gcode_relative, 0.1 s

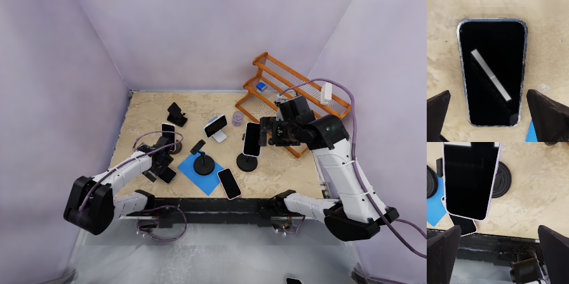R 210 -215 290, 54 9 -84, 6 -100 -7, 89. L 179 275 39, 22 35 -91, 82 -56 -2, 88. Camera -108 12 855, 48 0 -88, 0 -100 1

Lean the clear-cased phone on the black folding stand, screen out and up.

T1 G91 G1 X0.0 Y0.0 Z0.0 A0.0 B0.0 C0.0 S89.0
T2 G91 G1 X0.0 Y-0.3 Z-2.5 A0.0 B0.0 C0.0 S89.2
